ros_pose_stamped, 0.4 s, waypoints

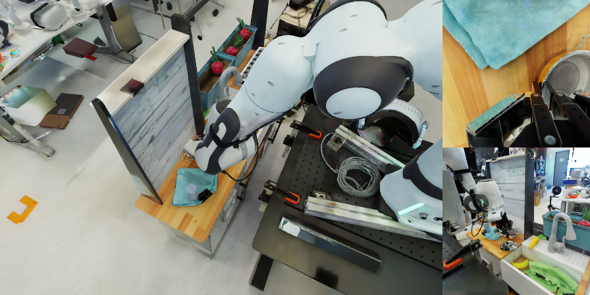R 620 61 23, 25 -2 -97, 96 -8 25, 7. Camera 323 494 854, 27 -49 -83, -88 -48 0
pose: {position: {x: 0.6200, y: 0.0608, z: 0.0226}, orientation: {x: 0.731, y: 0.670, z: 0.087, w: 0.094}}
gripper: {position: 0.0071}

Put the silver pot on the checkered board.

pose: {position: {x: 0.5616, y: 0.0521, z: 0.0695}, orientation: {x: 0.732, y: 0.669, z: 0.086, w: 0.098}}
gripper: {position: 0.0001}
